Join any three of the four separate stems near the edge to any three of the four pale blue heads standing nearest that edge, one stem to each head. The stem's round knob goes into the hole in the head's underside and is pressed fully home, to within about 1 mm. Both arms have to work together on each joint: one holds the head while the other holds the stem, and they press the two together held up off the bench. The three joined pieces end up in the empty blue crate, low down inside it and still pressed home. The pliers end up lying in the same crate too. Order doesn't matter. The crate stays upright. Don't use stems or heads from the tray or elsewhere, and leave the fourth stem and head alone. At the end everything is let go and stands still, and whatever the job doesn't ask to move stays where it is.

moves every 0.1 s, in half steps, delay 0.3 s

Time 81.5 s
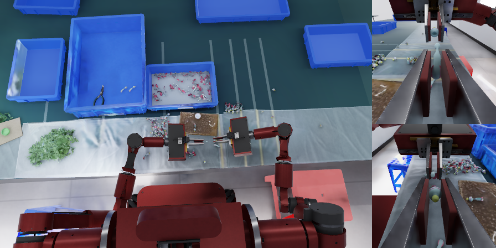C571 R533790332406534494494500600011e610793264 L522794331599512505506500400009e440787249

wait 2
R484498497
R468496494
R468500494
R476504497
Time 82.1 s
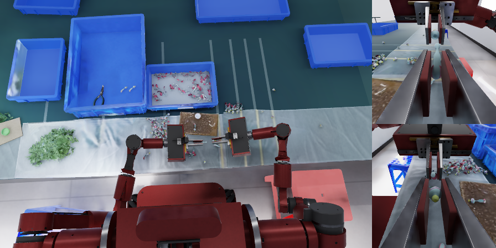C571 R532790331406534494494500600011e609793264 L521794330599511506506499400009e440787248

R480506499
R484506499
R484504499
R484506499
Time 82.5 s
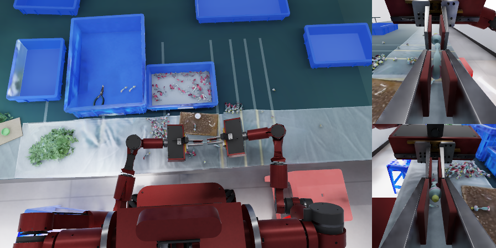C571 R526791331406534494494500600011e606793263 L521794330599511506506499400009e440787248

R490504499
hold
hold
hold
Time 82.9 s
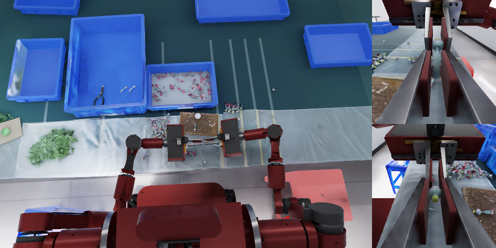C571 R524792331406535494494500600011e604794263 L521794331599512507507500400009e440787248

R500500500500500500514
hold
R500500498500500500506
hold
R502498500500500500505
R504498502500500500505
